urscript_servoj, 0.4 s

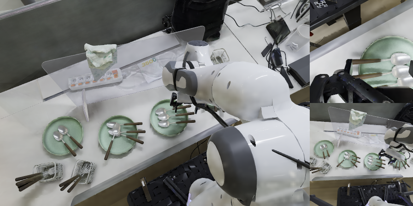R joints -1 2 -17 -141 7 119 7, 349 -93 184, -36 21 -91, 50 87 0, 89. Camera 138 173 1039, 34 -17 -92, -45 -89 0
servoj([-0.0158, 0.0309, -0.2944, -2.4671, 0.1250, 2.0791, 0.1136])
rq_move(0)

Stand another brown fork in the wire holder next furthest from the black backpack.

servoj([-0.0921, 0.0173, -0.3670, -2.5061, 0.0227, 2.2397, -0.0495])
rq_move(1)
